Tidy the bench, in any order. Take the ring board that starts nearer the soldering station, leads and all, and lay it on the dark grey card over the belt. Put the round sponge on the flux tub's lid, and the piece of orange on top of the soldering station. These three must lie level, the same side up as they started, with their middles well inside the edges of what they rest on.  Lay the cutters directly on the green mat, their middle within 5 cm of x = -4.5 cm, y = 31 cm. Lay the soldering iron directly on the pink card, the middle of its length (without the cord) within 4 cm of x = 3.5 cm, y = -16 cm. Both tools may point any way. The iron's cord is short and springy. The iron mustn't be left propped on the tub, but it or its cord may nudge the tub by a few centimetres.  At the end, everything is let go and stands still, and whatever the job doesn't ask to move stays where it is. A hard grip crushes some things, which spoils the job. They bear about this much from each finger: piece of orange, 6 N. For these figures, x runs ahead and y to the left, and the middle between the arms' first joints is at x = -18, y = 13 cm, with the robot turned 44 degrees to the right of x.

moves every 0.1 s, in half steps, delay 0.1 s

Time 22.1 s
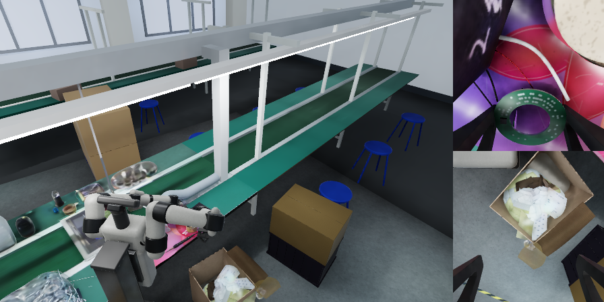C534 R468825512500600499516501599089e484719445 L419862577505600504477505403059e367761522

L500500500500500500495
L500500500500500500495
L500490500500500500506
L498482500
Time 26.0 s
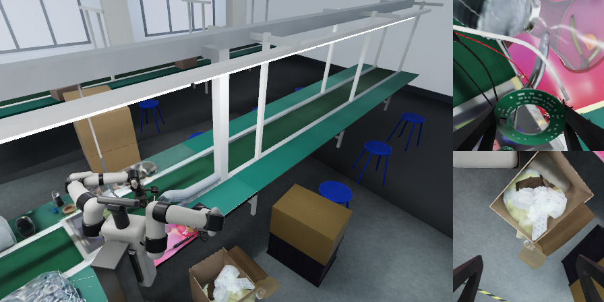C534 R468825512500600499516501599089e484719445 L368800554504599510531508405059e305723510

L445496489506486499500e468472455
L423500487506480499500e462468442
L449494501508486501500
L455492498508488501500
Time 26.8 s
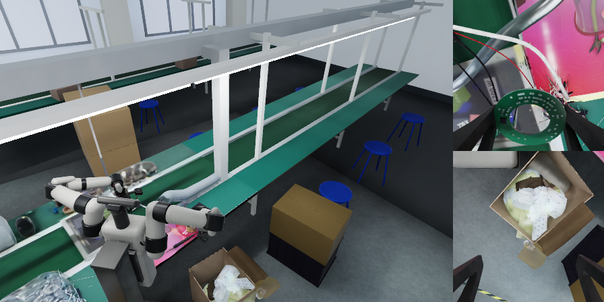C534 R468825512500600499516501599089e484719445 L345801547503599515549511414059e293716492

L449514486506486499500
L430520482504480501500
L452512494506486501500
L455518496506488501500
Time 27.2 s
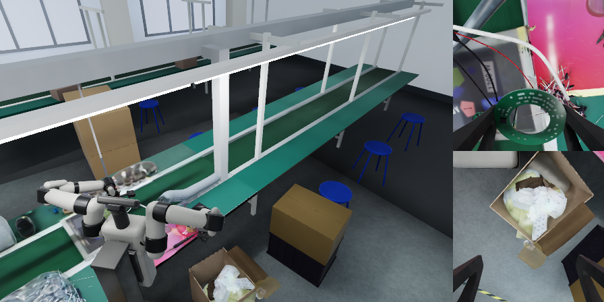C534 R468825512500600499516501599089e484719445 L336804543502599516558512420059e290715484

L448526493506486501500
L433536485504482501500
L453522496504488501500
L456526503503490504500
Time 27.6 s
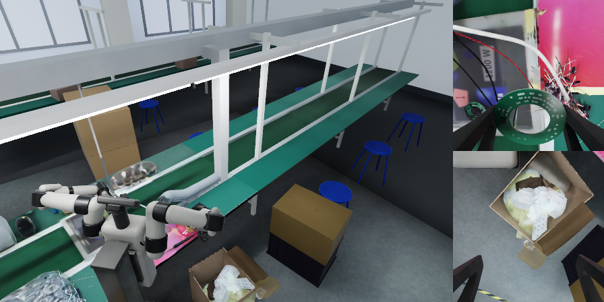C534 R468825512500600499516501599089e484719445 L326810540502598518566512426059e288715478

L451538508502488502500
L442552504500486502500
L460532503502490502500
L465534510500492502500
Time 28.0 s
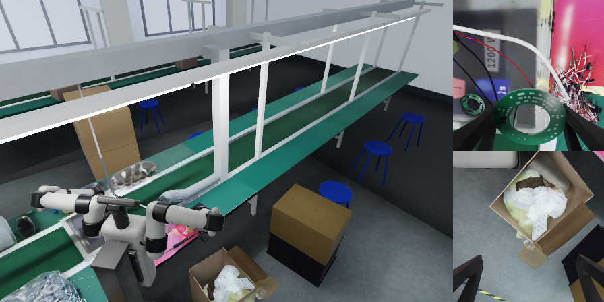C534 R468825512500600499516501599089e484719445 L317817540500598517572512432059e287716478

L461546519500492500500
L451560523498490500500
L478538516
L486536523500496500500
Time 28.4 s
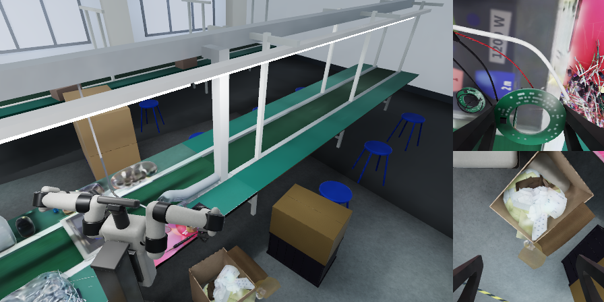C534 R468825512500600499516501599089e484719445 L308827541499599515577511437059e287720481

L481548530500492498500
L469560534498490498500
L486542515496494499500
L495542521498494498500
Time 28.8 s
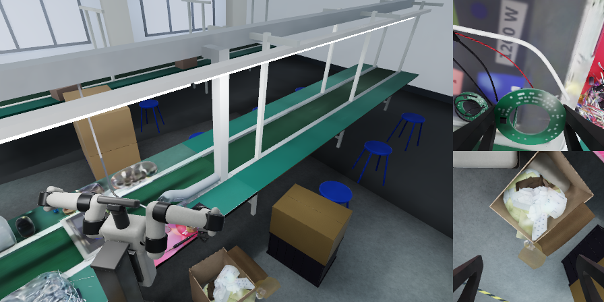C534 R468825512500600499516501599089e484719445 L303836545497599513580510441059e287725487

L493554528498490498500
L485560533498488498500
L496548513496492499500
L504538513498492498500
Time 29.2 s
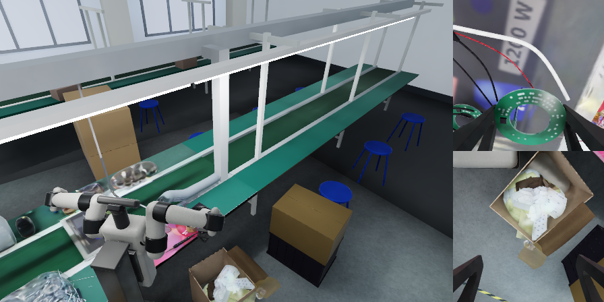C534 R468825512500600499516501599089e484719445 L299846549497599510584508447059e288733494

L503534516498490498500
L501532516498490500500
L500528510498492502500
L502522510500494502500
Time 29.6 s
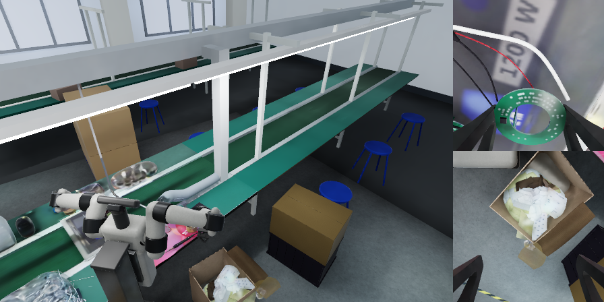C534 R468825512500600499516501599089e484719445 L300853550498600506588505452059e290738498

L502516512
L500512512
L500506512
L500506512
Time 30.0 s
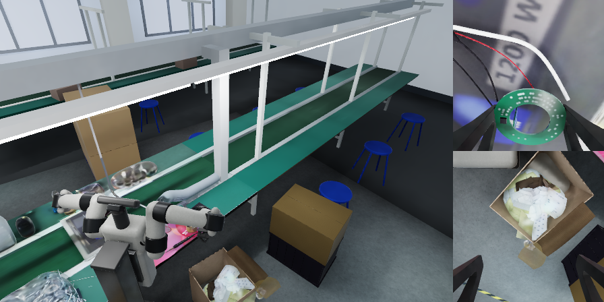C534 R468825512500600499516501599089e484719445 L300856550498600505589504454059e291741499

L500506512
L500508512
L500506514
L500504514
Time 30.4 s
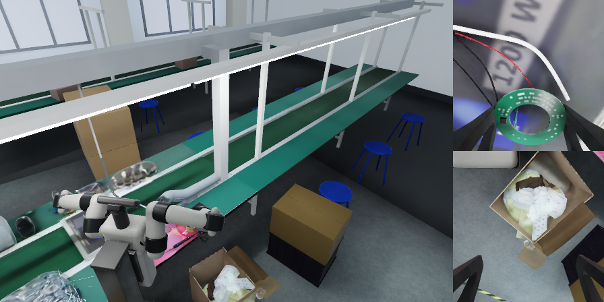C534 R468825512500600499516501599089e484719445 L300858550498600505589504454059e291742500

L500504512
L500504510504500501523
L500504510504500501523
L500502510502500502514
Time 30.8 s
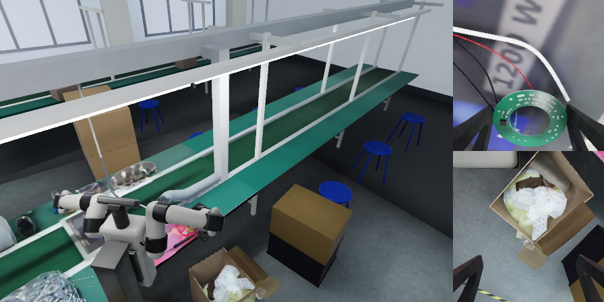C534 R468825512500600499516501599089e484719445 L300859550498600505589504455073e291743500

L498498513
L500498512
L499498508
L499500504
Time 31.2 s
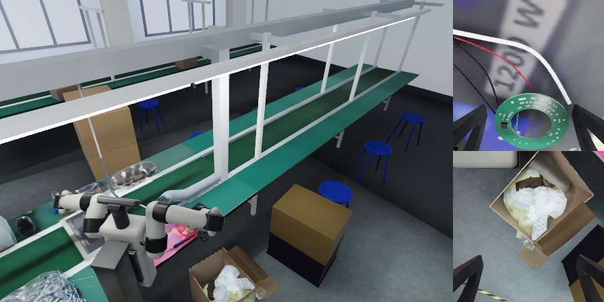C534 R468825512500600499516501599089e484719445 L300859551498600506589504455080e291743500

L499500504
hold
hold
hold
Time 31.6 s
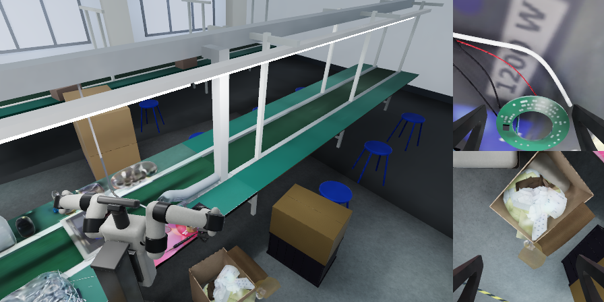C534 R468825512500600499516501599089e484719445 L300859552498600506589505455080e291743500

hold
L500490500
L500482498
L512468490500506500500
L524456484500512500500
L540464473500518500495
L551474465500524502500
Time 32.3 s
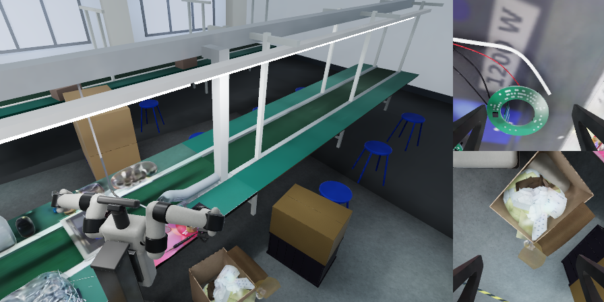C534 R468825512500600499516501599089e484719445 L305853550499600507586505449079e290739499

L552482463498524502500
L553482467498526502492
L554478471500528502495
L553482469498524500492
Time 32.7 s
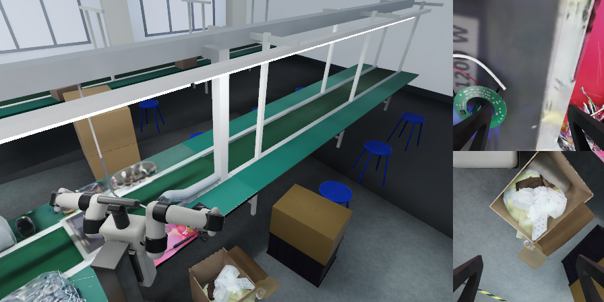C534 R468825512500600499516501599089e484719445 L316850543498600507575506434070e290736497

L552480469498524502492
L553478467500528502492
L554482471500524498492
L552480471500524500492
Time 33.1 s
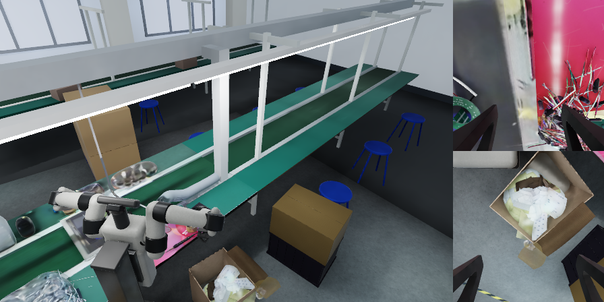C534 R468825512500600499516501599089e484719445 L327846537499600507563506422058e291734497

L553476467500528502492
L553480467498526498492
L552482473500524498492
L553482469500526500492
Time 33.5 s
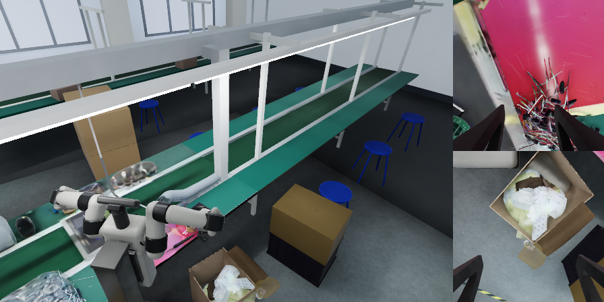C534 R468825512500600499516501599089e484719445 L337842532500600508548507412044e292733498

L554484462498526498492
L559486468498526498492
L559486468498526500494
L563488467498526500500
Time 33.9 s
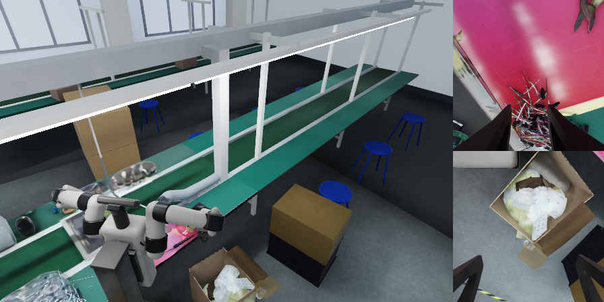C534 R468825512500600499516501599089e484719445 L348839527501600507532507405032e294734501

L563492467498526500500e519530529
L564496469498526500500e524536532
L571498466498526498500
L571504466498526500500
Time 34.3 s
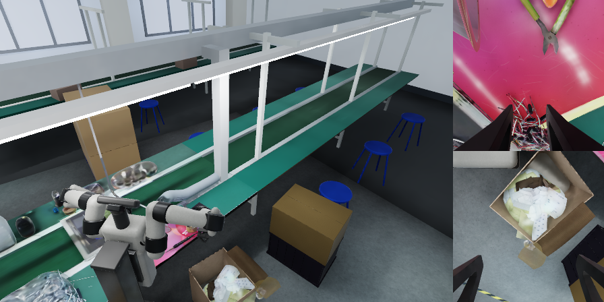C534 R468825512500600499516501599089e484719445 L360837522502600507514507401031e299739507

L572508468498526500500
L571510466496526501500
L562520471496526503500
L554526474498524502500
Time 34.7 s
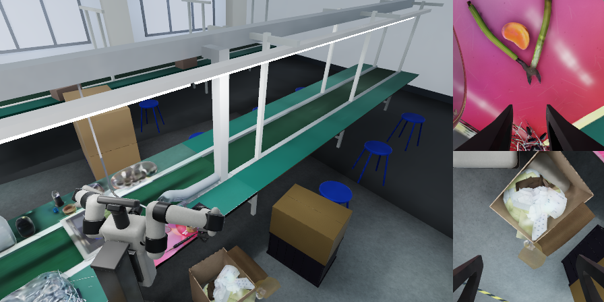C534 R468825512500600499516501599089e484719445 L375838517503600507496507400031e309747515

L543526476498520502500
L532522474496516503500
L521524482496514503500e524528508
L509526484497510505500e517524503
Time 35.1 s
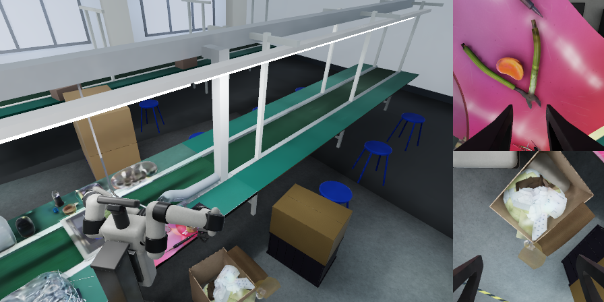C534 R468825512500600499516501599089e484719445 L384843515503600509483509402031e317753519

L502524486497506505500
L504518487496506503500
L502516489496506501500
L503514491496506501500
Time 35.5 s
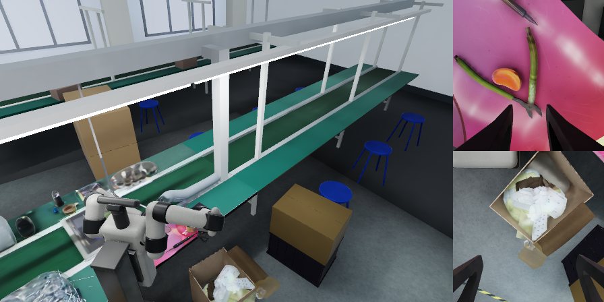C534 R468825512500600499516501599089e484719445 L386847514502600508479509403031e320756520

L500514490498506502500
L503514491498506502500e506516499
L501512492e502516498
L496508489
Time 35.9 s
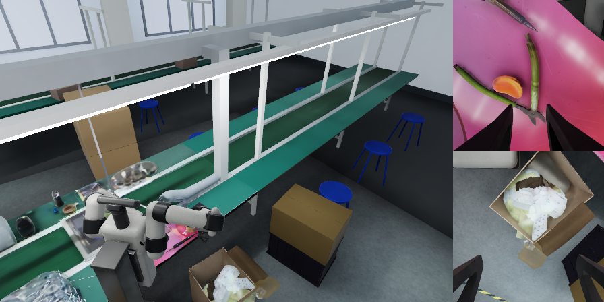C534 R468825512500600499516501599089e484719445 L387849514502600509475509404031e322757520

L497502494
L497500496
L497500496
L497500496
hold
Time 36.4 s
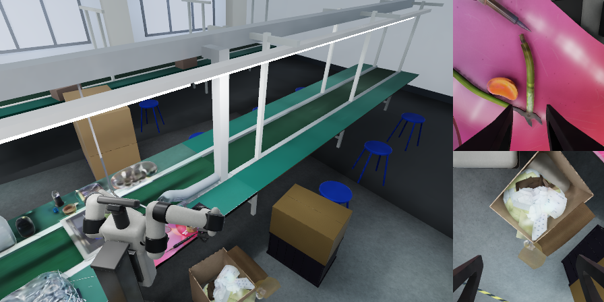C534 R468825512500600499516501599089e484719445 L387850513502600508475508404031e322758520

hold
hold
L504518497498500500493
L510536498498498498493
L513548496495498497500
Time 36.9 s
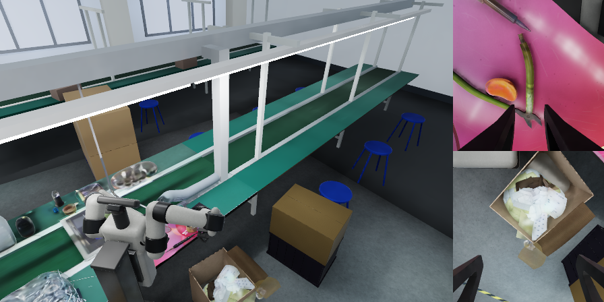C534 R468825512500600499516501599089e484719445 L387852514501600507475507403025e323759520

L513548492493500497500
L509544494
L505540491e505534491
L502530489e498530490
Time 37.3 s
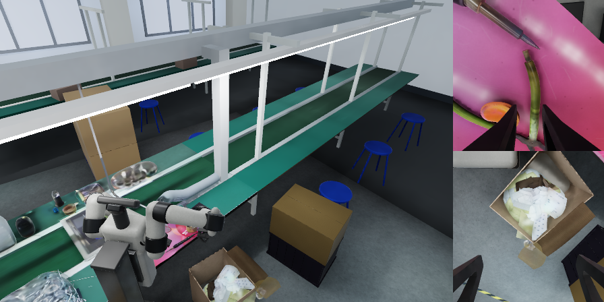C534 R468825512500600499516501599089e484719445 L389860514503600505476506403023e325764520

L499522492
L498514500
L502510500
L504504497500500498477
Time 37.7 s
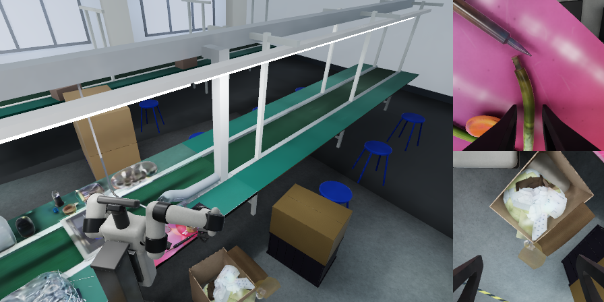C534 R468825512500600499516501599089e484719445 L389864513502600504476505403023e325767519

L504504499500500498477
L502502500502500498490
L502500500502500498491
L502500500502500498491
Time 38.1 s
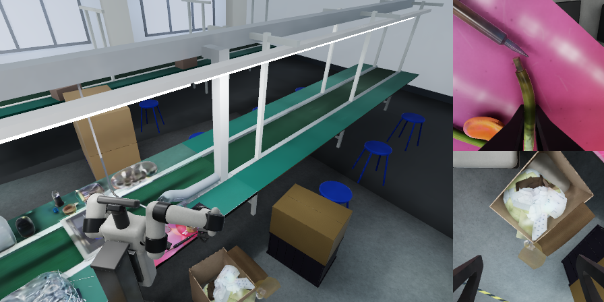C534 R468825512500600499516501599089e484719445 L389864513502600504476504403010e325767519

L502500500502500498491
L502492500
L502482498
L497464496
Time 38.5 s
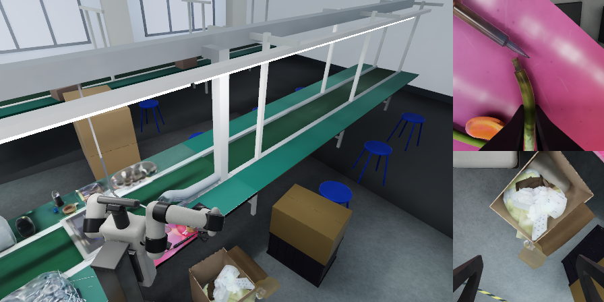C534 R468825512500600499516501599089e484719445 L389863513503600504475505403009e325767518

L491452497
L490466504
L493488507
L494498503
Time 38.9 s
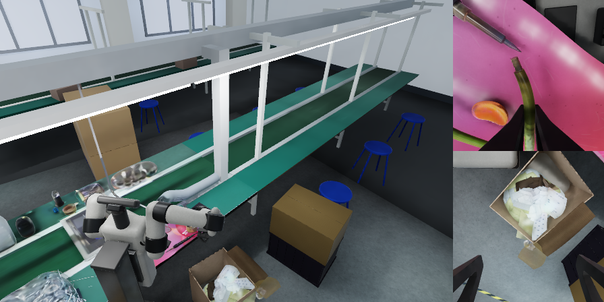C534 R468825512500600499516501599089e484719445 L389857511505600504475505403009e323765519

L494500503
L494500503
L496500503
L496498503
L496500503
hold
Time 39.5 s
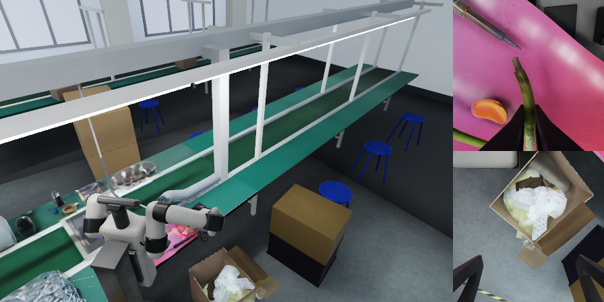C534 R468825512500600499516501599089e484719445 L389857511504600504475505403009e322764519

hold
hold
L478496488504508497492
L455492471505516495492
L436492460507518491492
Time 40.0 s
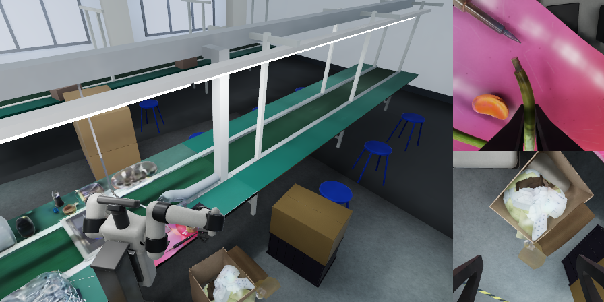C534 R468825512500600499516501599089e484719445 L386856510505600505472506404009e320762518

L438490468510516486492
L436488470510514486492
L458492479507508491492e448476468
L460490482502506489492e447472462
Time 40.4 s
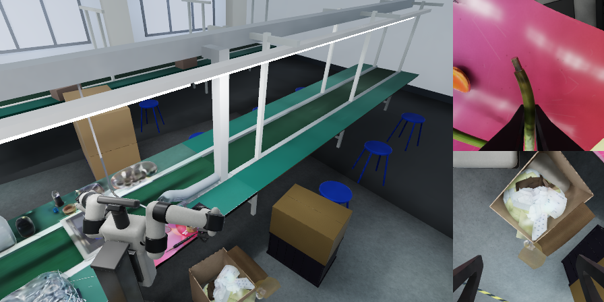C534 R468825512500600499516501599089e484719445 L374855503514598510463515408009e309752513

L448490470500508488492
L427490452496510489492
L452492480499506494492
L459490487499506494492e459464452
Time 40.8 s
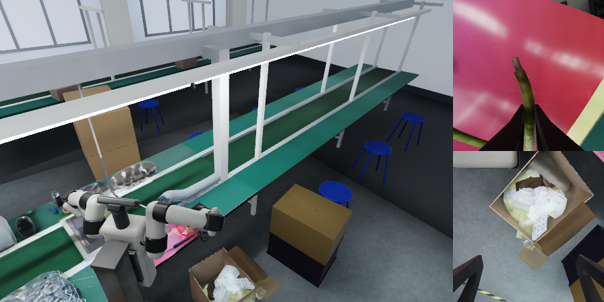C534 R468825512500600499516501599089e484719445 L363853497523597509459518411009e299743505

L453488472497512492492e453456439
L428490456489508496492
L451496464490506500492
L458494481498508502492
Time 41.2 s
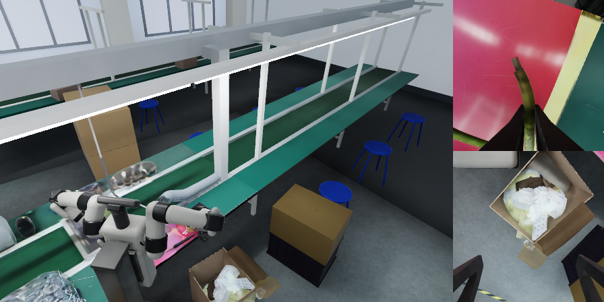C534 R468825512500600499516501599089e484719445 L354851491529596504455518413009e292734494

L453492461496512501492e473468438
L437492442490512502492e468462418
L454496459492504503492
L468498453493508505492
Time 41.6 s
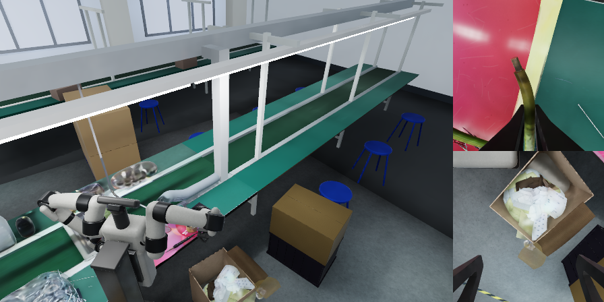C534 R468825512500600499516501599089e484719445 L344849485528596501449516415009e288727484

L464496445497516509492
L453496429495516509492
L472498442493508505492
L476502441495508509492
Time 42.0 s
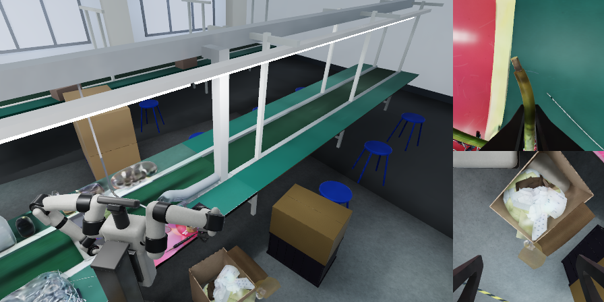C534 R468825512500600499516501599089e484719445 L337848477524597499441514421009e286724475

L476504433500516510492
L468506418498516513492
L478506443496508511492
L487514445498510511492
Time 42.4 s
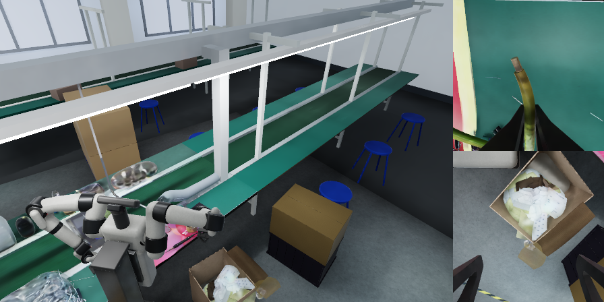C534 R468825512500600499516501599089e484719445 L332849466517599498432510427009e285724471

L486524440504518511492
L488528427502522510492
L491518449499514506492
L501522467499510504492
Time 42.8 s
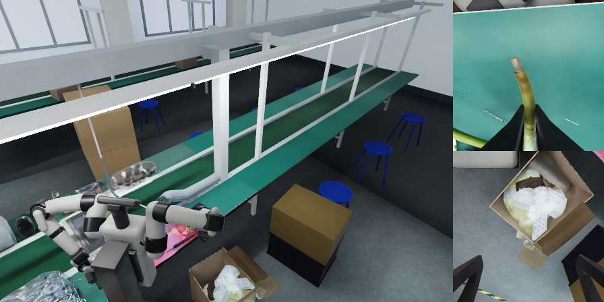C534 R468825512500600499516501599089e484719445 L328853457508600500425507435009e284732475

L500530478501512504492
L502532475498514502492e495550507
L501524482499510504492e493536495
L496516474497506505492
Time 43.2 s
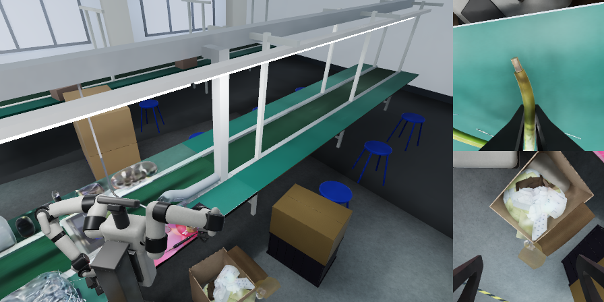C534 R468825512500600499516501599089e484719445 L328859456506600504419507441009e283741479

L498512466494502503492
L498514486
L503510491
L503508495e494506489
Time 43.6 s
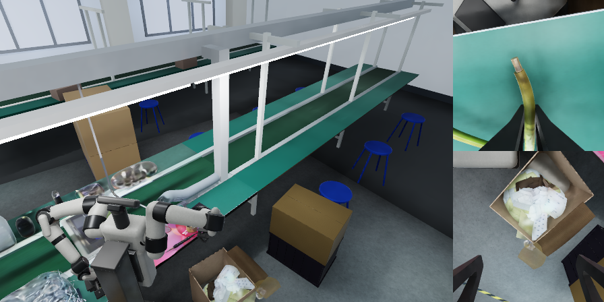C534 R468825512500600499516501599089e484719445 L327862452505600502419505442009e283744478

L501510496e494506487
L499504482
L497504472492500501492
L500506488
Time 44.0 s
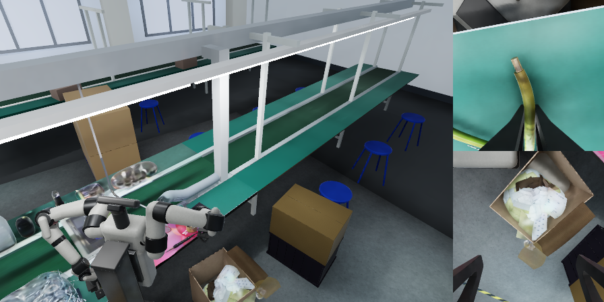C534 R468825512500600499516501599089e484719445 L327863453505600503419506442009e282746477

L503506491
L499504492496500501522
L501502492496500501522
L501502492498500500517
